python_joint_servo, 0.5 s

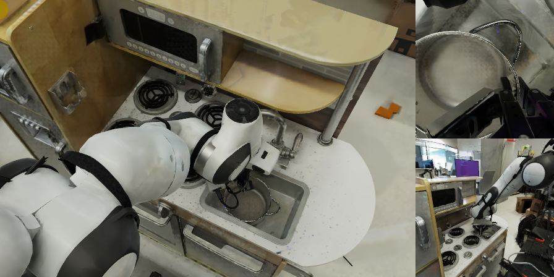R joints -7 84 -5 -57 3 144 34, 717 -131 -21, 4 -4 -100, 69 72 0, 10. Camera 282 -281 950, 45 26 -86, 50 -87 0
arm.servo_j([-0.124, 1.471, -0.087, -0.991, 0.061, 2.508, 0.589])
arm.gripper.move(0.010)

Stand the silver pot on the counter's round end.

arm.servo_j([-0.115, 1.335, -0.090, -1.143, 0.062, 2.523, 0.585])
arm.gripper.move(0.000)
